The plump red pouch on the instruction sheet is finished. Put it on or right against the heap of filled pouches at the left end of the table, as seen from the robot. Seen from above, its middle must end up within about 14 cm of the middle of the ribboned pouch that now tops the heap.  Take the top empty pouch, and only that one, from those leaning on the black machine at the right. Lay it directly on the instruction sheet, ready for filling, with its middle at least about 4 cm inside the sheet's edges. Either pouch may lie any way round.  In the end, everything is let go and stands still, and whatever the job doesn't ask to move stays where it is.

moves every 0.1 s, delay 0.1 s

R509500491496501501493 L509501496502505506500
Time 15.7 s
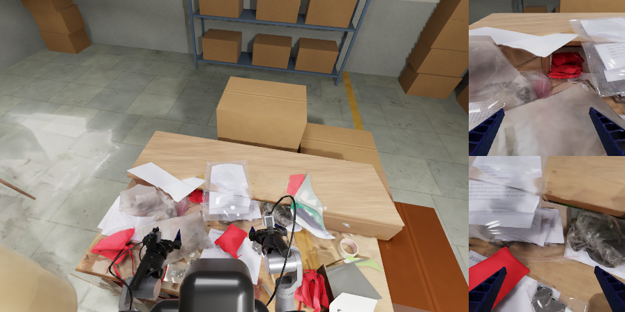C548 R542760371487557581599500516103e554757267 L431763368512528595599500488103e420755237

R517500483492501501493 L519503493503509512500
R523496481491502501489e533492509 L524506490502511514494
R523496481491502501492e539490509 L524505490503511514494e477490492
R524497481491502500489 L523504490504511514494e477490494
R522497481491502501492 L525505489503512514500
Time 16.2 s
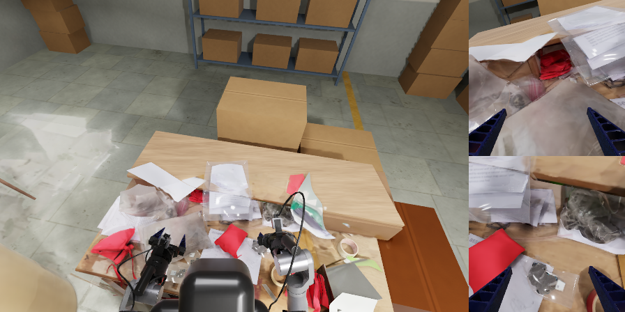C548 R550760362487568572599505513089e566754270 L439764365521525595594522473098e413752234

R522497481491502502489e530487504 L524505490503512514495
R523497481491503502493e543481499 L524504490503512514500
R525500479491503500489 L524504490503511515495
R523501479490502500493 L524503490504511514500
R523501478490502501489e540474490 L525502491504511514500
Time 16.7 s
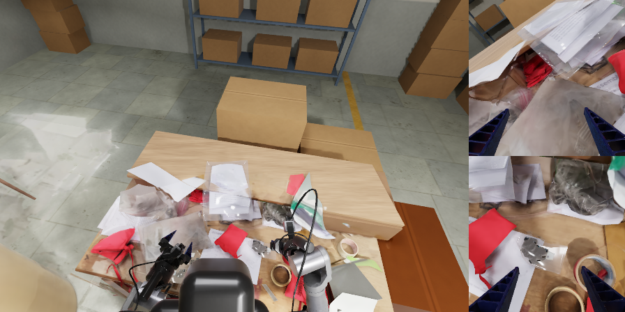C548 R560759351487579560599510509072e581746270 L451767359533526591577548458091e405748234

R524502479490503501493 L524503491503511514500
R523503478490503501489 L524502491503512514495
R522503478490502501492e525477486 L524503490504512514495
R523503477490502501491e524477484 L524503491504512514495
R522504477490503501495 L524503491503511514500
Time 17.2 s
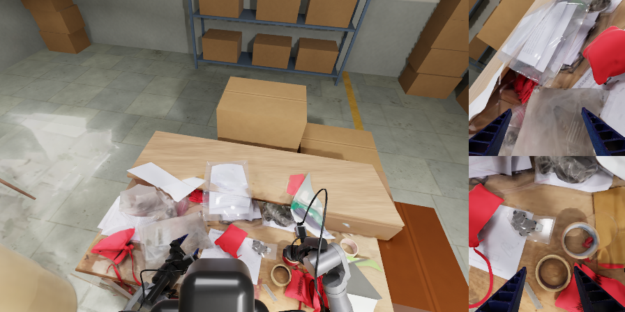C548 R570760340486588545599514504055e596735264 L462769354544530585552568449085e399746238

R521505477490503501500 L523503492504511514500
R520505477490502502500e515480483 L524504492504512514500
R521506476491502502500e515479481 L523507493503512515494
R521507476491503501500 L523506494503511514494
R519508476490503501500 L523507495504511514494
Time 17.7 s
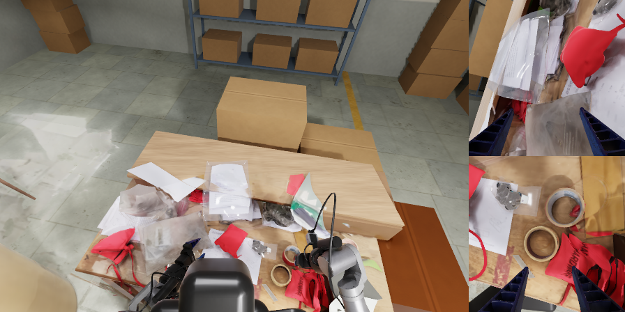C548 R580762327484594531598518498052e603726256 L473772350552537577522582447079e394745246

R518508476490502501500e511480484 L523508496504512514500
R517508475491502501500e512475481 L521512498503512514500
R519508474491502501500 L520514500503511514500
R511505485494501501500 L512510500502507509500
R510504488495501501500e507482491 L511510502502506508500
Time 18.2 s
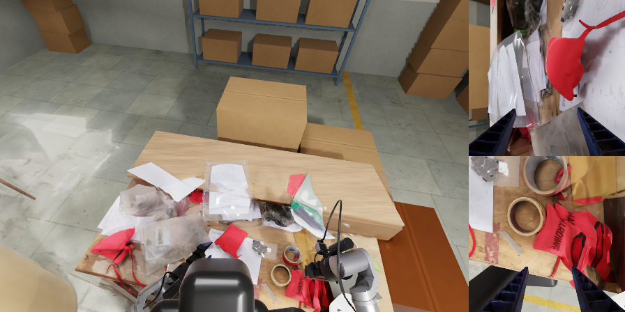C548 R588766315482597516598519492052e607718249 L483776349556544570491587451075e393746258

R510505485494501501500e508476489 L511513503502507509500
R512506483493502500500 L512513503502507508500e497495529
R506503491497501500500 L507508502501504505500e495493522
R505502492497501501500e505482494 L505507501501503505500
R505503492497501501500e506477493 L506507501501503505500
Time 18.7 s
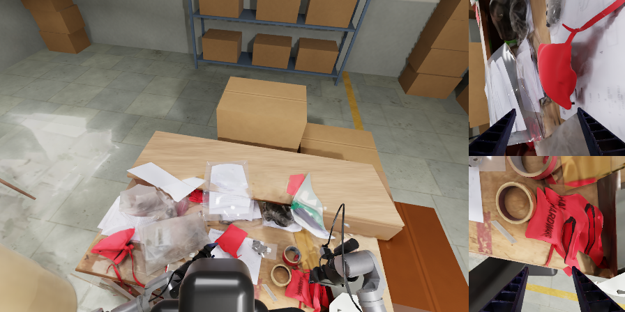C548 R591768310481598509597520489052e609711246 L488781350557549566476587456075e393744268

R508503491497501500500 L506507502501504505500
R505502492497500500500 L505505502501503504500e498494517
R504502494e504482498 L504505501501502503500e497494516
R503502494498500501500e504477497 L504505500501503503500
R505502493497501500500 L504506501500503504500
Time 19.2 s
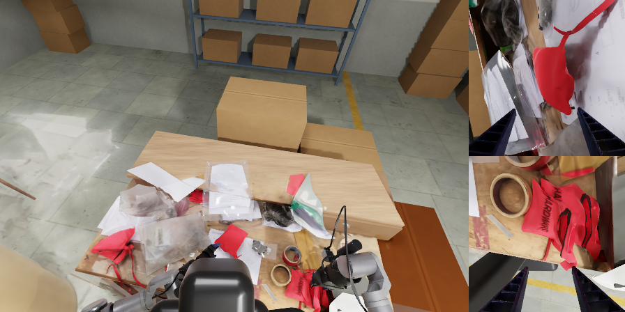C548 R593769306480598505597521487052e611703243 L490784351557551564469586459075e393743274

R505502494 L504505501500503504500
R502501497 L503503501
R501501499e501493500 L501502500
Re501492501
hold
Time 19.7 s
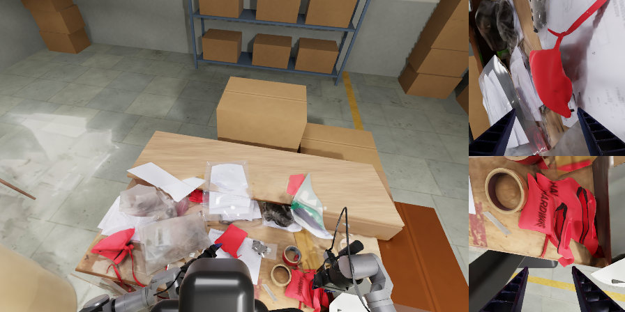C548 R594770305480598504597520486052e611700243 L491785351557553563464585461075e394742277

hold
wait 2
R502514501499501500500 L506507506
R504529502 L513513512
R503525501 L510511510
R502524501499501500500 L510512511501500500494
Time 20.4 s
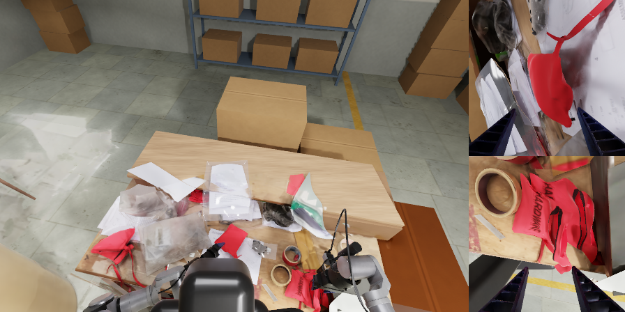C548 R596776305480598503597520485052e612700244 L495788354557553562464585460075e397744279

R502528503500502500500 L513515515501500500494
R500527501 L512515513500500500494e514503514
R498521500 L508511511e510500513
R497519500 L507509508
R496519500 L506508507
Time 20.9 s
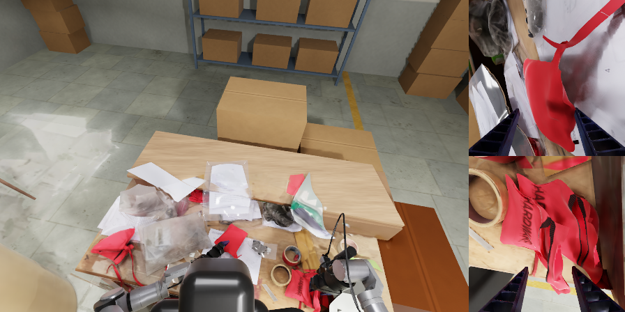C548 R596788306480598503597520483052e611704245 L500794359557553563464585461067e404746283

R496519500 L505508507500499500493
R496518501 L505508507500499500493
R497511500500500503484 L502507503500500500482
R498504500501500507484 L497507500500500500486
R499500501502501510471 L497505499500500500472
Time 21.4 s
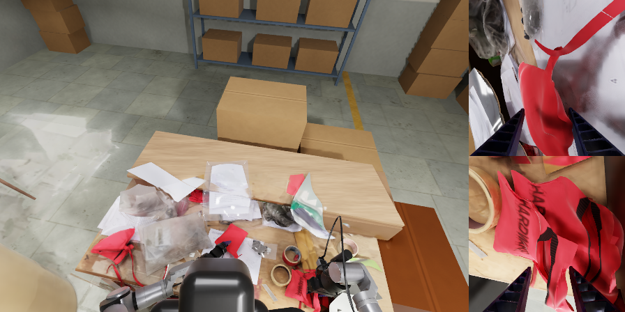C548 R594795306477597503596523484041e610708246 L503798361557553563464585461051e407748284

R500500501502501512479 L497503499500500500479
R502501499500501507472 L499501500500500500462
R504502500500502501477 L499501500500499500468
R502501500500501499478 L499501500500499500469
R502501500500500499478 L499500500499500500469
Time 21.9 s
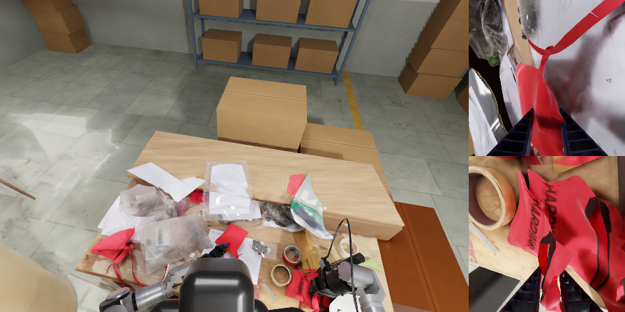C548 R593795306465593506592536484022e609710245 L502799361557552563464585462032e407748284

R502501500500500499479 L499500500499500500470
R502493500 L497489493
R502483500 L496478484
R501473499500500500480 L495471476
R499468499500500500482e502491496 L493471472
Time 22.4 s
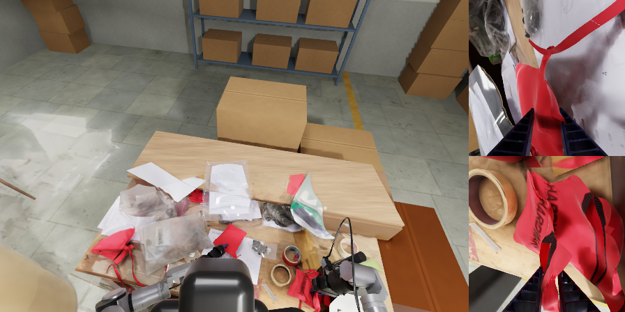C548 R594791306466594506592535484019e610708245 L500794357556554563464584460032e403746283

R497462500500500500482e502490496 L489465476
R493458501500499501482 L489458481
R496474500 L495470491
R498492500 L501487497
R498499498 L501497500
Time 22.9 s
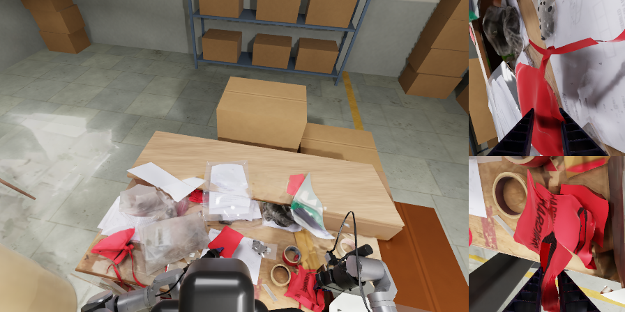C548 R594776306466594506593534484018e611703243 L495780348557553562464585460031e395742280

R498499499 L501497501
R498499499 L501497501
R497499499 L501497501
R498499500
hold
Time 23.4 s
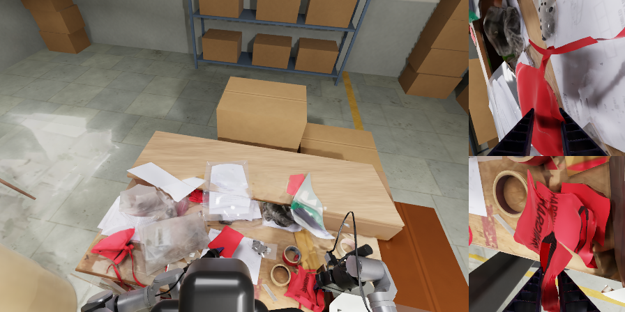C548 R593775306466594505592535484018e611703243 L495780348557553562464585461031e394742280

hold
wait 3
R490498506501501502490 L486495499
R480496511501502503490 L471491498
R475496513502502504490 L465489498500498500490
R484497509501501503490 L478493498
